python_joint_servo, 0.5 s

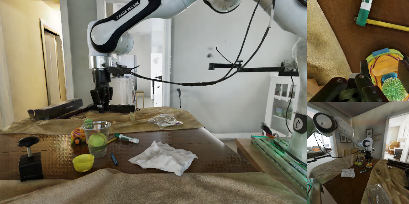R joints -5 43 -5 -79 2 121 -4, 722 -110 133, -1 -2 -100, 9 100 -2, 40. Camera 405 545 282, 16 -97 -17, -99 -16 0
arm.servo_j([-0.083, 0.758, -0.084, -1.375, 0.029, 2.111, -0.063])
arm.gripper.move(0.040)

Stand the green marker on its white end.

arm.servo_j([-0.113, 0.823, -0.106, -1.310, 0.097, 1.913, 0.085])
